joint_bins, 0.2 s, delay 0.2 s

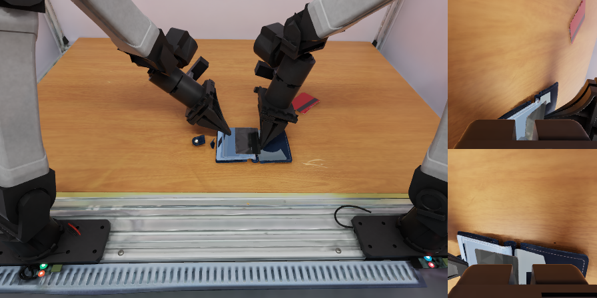R joints 35 106 62 -38 -15 37, 215 -73 19, -3 29 -96, -4 -96 -29, 0. L joints -30 113 59 -9 44 -40, 246 4 30, -7 -76 -64, 2 -64 77, 0. Camera -196 31 425, 70 -3 -71, -3 -100 2

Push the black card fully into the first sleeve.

128 128 128 127 128 128 0 128 128 128 128 128 128 1
